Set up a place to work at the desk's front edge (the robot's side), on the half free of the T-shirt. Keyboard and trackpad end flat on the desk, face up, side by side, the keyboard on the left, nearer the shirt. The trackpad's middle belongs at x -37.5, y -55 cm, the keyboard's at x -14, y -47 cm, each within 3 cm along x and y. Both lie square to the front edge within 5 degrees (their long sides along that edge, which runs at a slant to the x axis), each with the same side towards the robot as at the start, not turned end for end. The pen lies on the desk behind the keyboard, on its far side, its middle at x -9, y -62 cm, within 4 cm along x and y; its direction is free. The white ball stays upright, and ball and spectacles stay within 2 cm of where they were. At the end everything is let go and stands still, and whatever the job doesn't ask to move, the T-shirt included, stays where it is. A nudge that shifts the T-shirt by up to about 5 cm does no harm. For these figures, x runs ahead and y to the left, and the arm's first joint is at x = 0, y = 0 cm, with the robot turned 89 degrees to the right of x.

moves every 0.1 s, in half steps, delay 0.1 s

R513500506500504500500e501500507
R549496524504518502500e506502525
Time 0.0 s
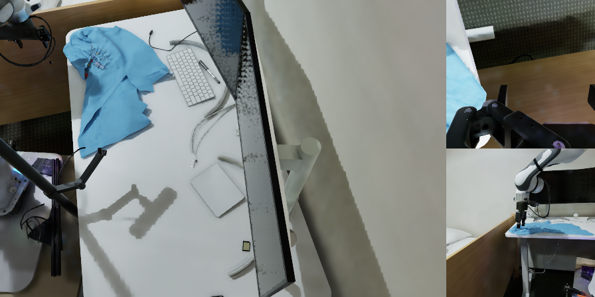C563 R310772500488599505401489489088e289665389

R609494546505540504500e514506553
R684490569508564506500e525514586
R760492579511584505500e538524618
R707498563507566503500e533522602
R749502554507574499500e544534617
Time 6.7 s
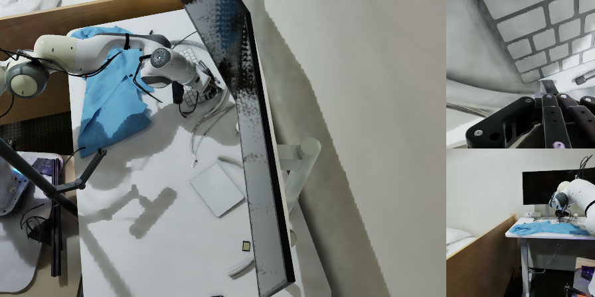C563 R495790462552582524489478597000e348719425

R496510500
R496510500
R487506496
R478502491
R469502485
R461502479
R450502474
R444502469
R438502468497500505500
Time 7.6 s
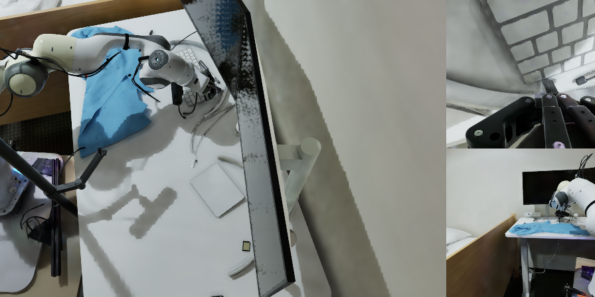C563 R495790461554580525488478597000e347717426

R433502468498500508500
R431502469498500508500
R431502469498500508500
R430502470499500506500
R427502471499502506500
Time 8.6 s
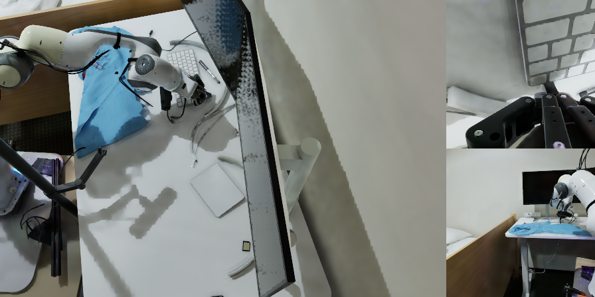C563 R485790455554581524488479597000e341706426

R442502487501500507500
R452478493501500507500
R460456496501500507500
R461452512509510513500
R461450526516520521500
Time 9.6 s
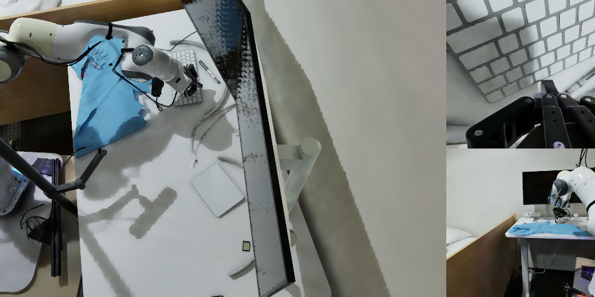C563 R476786465544584531508462592000e336702427

R482476551526540533500
R485478553526540533514
R486480556526542533500
R489480559528542534500
R488480561528542534492
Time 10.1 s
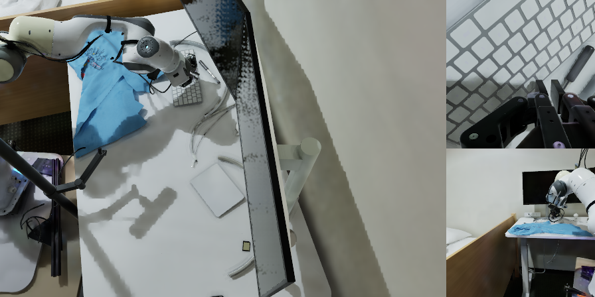C563 R472785477535586538536451579013e337703428

R490478562531540533491
R490478562531540533493
R489478564531540533500
R487478563530540535500
R487476563532540535500
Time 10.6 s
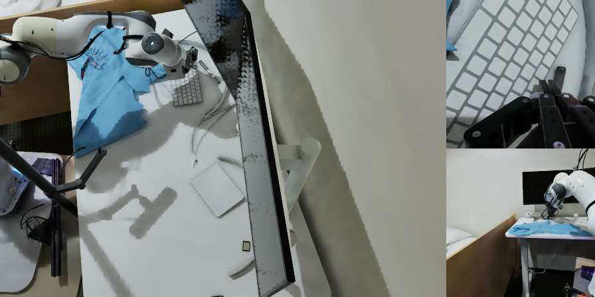C563 R469785489528584547561447558005e338707430

R489476564532540535495
R489476564532540535514
R489476564532540535500
R487476565532540535505
R487476565532540535495
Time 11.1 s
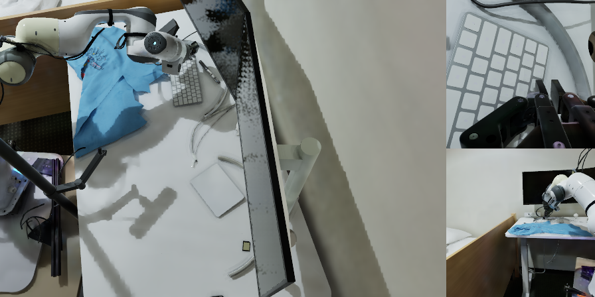C563 R466784502524579557582452532015e339710431

R487476563530538535491
R490476557529536532500
R496476545523530527500
R498478537518528522500
R501476530515524519500
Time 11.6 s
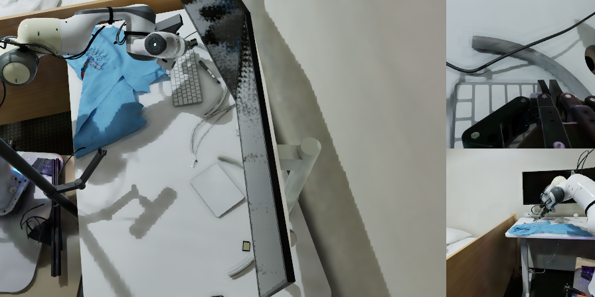C563 R463784513522573565593465508008e340712432

R500476527515522516500
R502478523513520515500
R501478521511518514500
R501478521511518514500
R501478521512516512500
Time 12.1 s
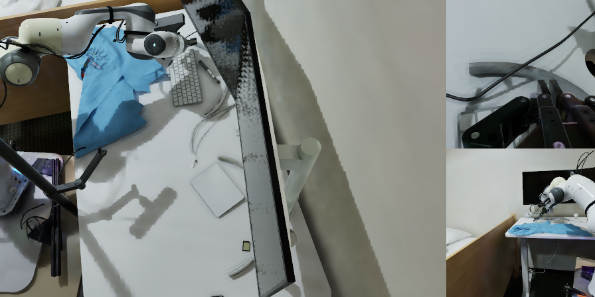C563 R463783518523569568596472497008e340714433

R500478518510516512500
R501480512507512508500
R503480508504510506500
R503480504502508505500
R503480504503506504500
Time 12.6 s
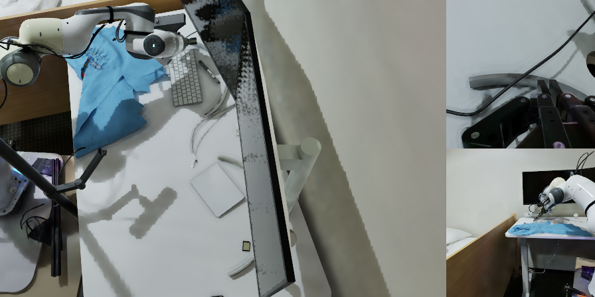C563 R462783520523567570597476491008e340714433

R503480504503506504500
R504480502503506504500
R502482501501506503500
R500486500
R499492497
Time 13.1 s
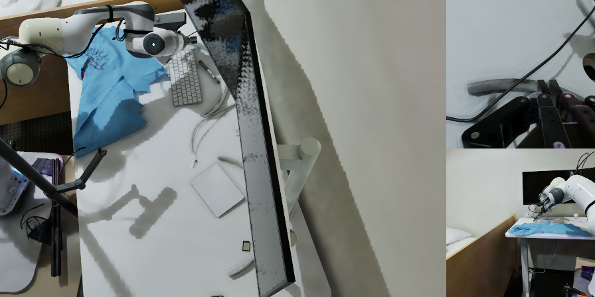C563 R463781521524567570597477489008e340714433

R497496496
R495498496
R495498496
R495498497
R495500497
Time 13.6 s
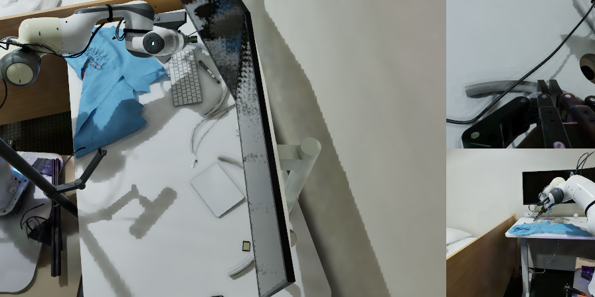C563 R463780521525567570597477488008e340714434

R495500497
R495502496
R495502496
R495502496
R495502496
R495502497
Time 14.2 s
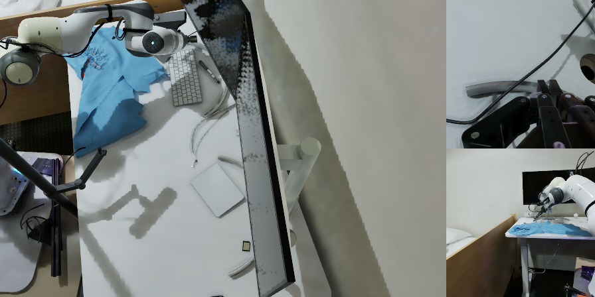C563 R463780521525567570597477488008e339714434

R496500498
hold
hold
hold
hold
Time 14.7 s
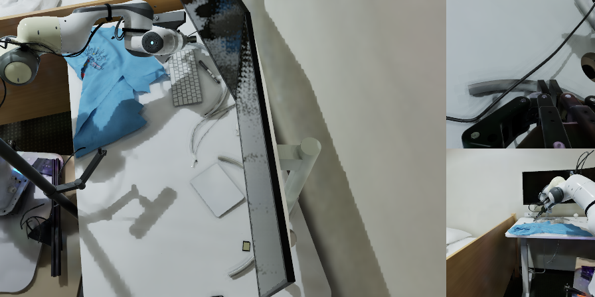C563 R463780520525567570597477488008e339713434

hold
R499514502500496500500
R496524503500492500500
R495540506500490500500
R494550508500486500500
R500554509503488499500
R505552507503490499500
R510536507504494497500
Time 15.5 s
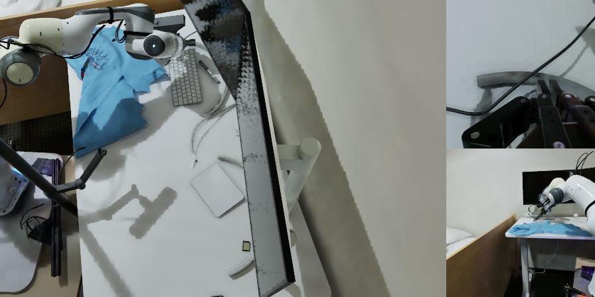C563 R460787520521569569597479492008e339714434

R514518509505496498500
R515504505506496496500
R516500499506496496500
R521500488506498496500
R525500481506502496500
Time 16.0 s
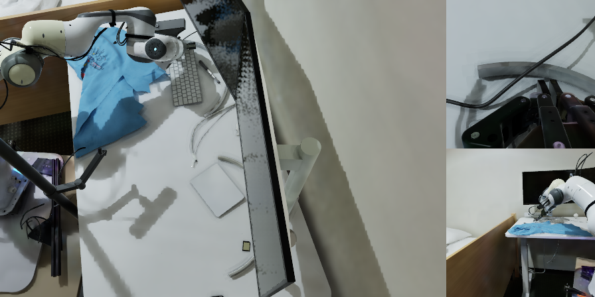C563 R460790519520570569597479493008e340716434

R527500476508504497500
R527500471507506499500
R526502468505506498500
R526502466505508498500
R525504463505508498500
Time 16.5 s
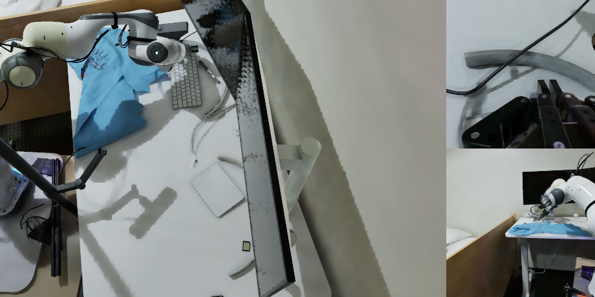C563 R464789515522569569597479490008e341715432

R523504462505510498500
R524504460504510497500
R522506459504510497500
R523506458504510495500
R523506458504510495500
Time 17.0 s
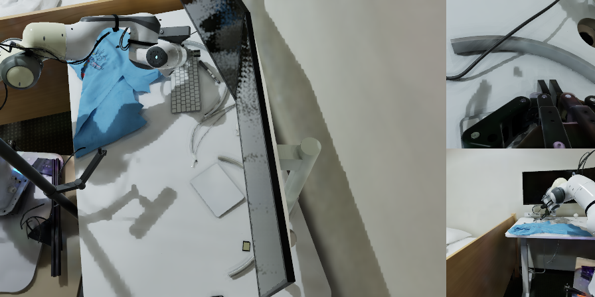C563 R466789509525569568597479485008e341714431

R521506457504510497500
R521506457504510497500
R521506457504510497500
R522506455504510497500
R522506455504510497500
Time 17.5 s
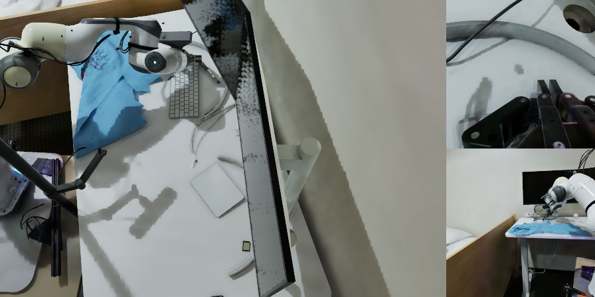C563 R469789503529569567596479480008e341712430

R522504455504510497500
R520504454503510495500
R519504456503510495500
R517506455502510496500
R517506455499510497500
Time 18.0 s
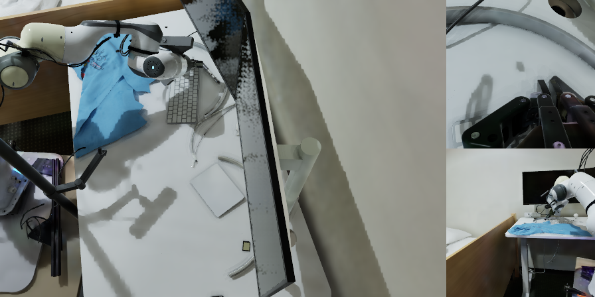C563 R471789496533569565594479474008e341710429

R515506465499508497500
R514506467498506499500
R513506469496506500500
R513506469496506500500
R510508474496506500500
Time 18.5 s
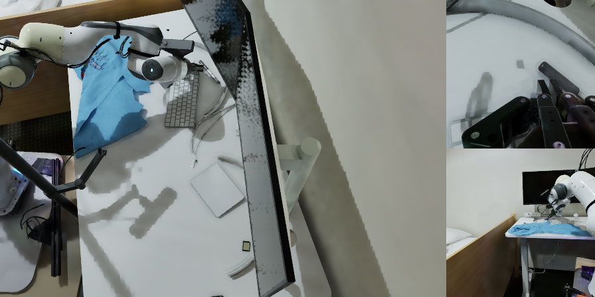C563 R473789491535569563593478472008e341708428

R509508478496506500500
R509508478495506502500
R509508473493506501500
R509510473493506501500
R509508478495506502500
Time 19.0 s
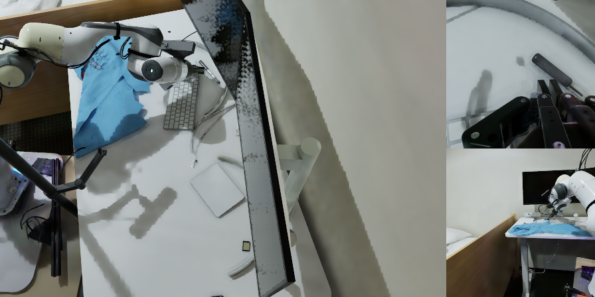C563 R474789488536571561593478471008e341708428

R506508483496506500500
R505508489
R504508491
R506506492
R506506492
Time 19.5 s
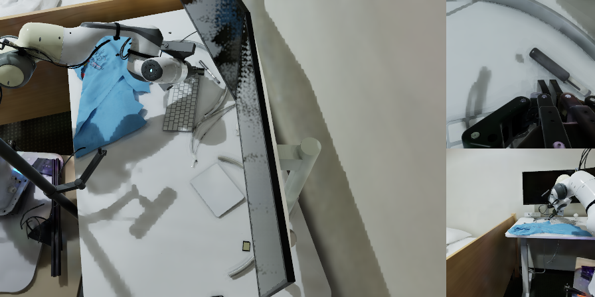C563 R474789486537572560593478470008e340708428

R505506494
R504506495
R504504497
R503504499
R503504499
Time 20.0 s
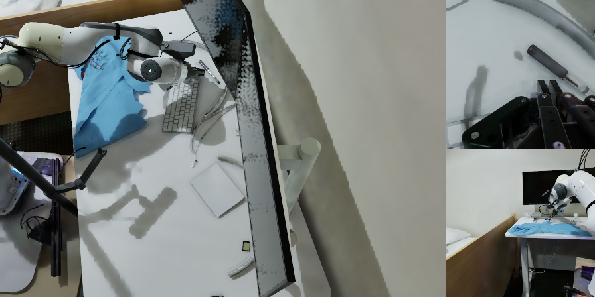C563 R474789486538572558592477468008e340708428

R502504501
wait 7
R505502489496500503500
R506502478494504504500
R507502472494504504500
R506502474494504504500
R502500481
R500500487
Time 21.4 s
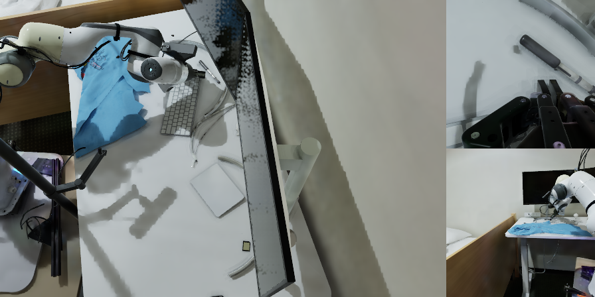C563 R476790482538574555592477467008e340708428

R501500503499500502514
R501498516499500502514
R482502523500490513540
R461508530503480526540
R447510532506472534540
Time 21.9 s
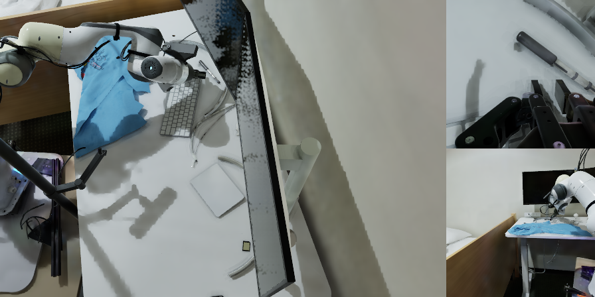C563 R475789481537576554592479468027e341708428

R441514529508468539539
R460514518506476529530
R480512513505484518520
R493508505505492509510
R494502504505494504500
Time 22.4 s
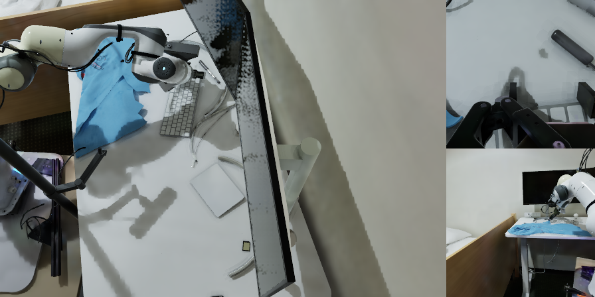C563 R468791483517580558598495479070e343709425

R493502492502494505500
R490502480500494504500
R488502470496494505500
R486502460493494505500
R483504452490494506500
R481504451489494508500
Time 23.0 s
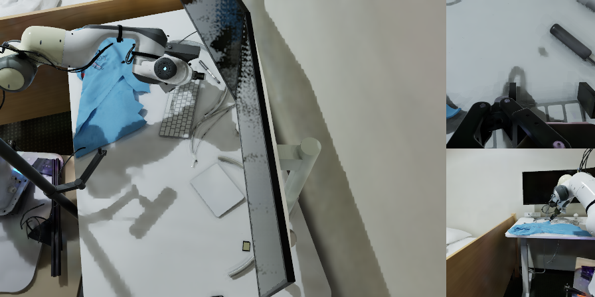C563 R468791481516581557598495480070e343709425

R478504449489494508500
R478504449489494508500
R500500500500500500500
R500500500
R499500511
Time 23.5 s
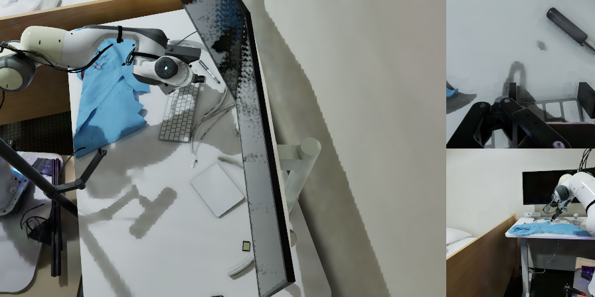C563 R468792476515584553598496480070e343709424

R499500511
R501496521
R501494530
R491494533502496501500
R480494532504492502500
R472494531504488502500
R465494525505486504500
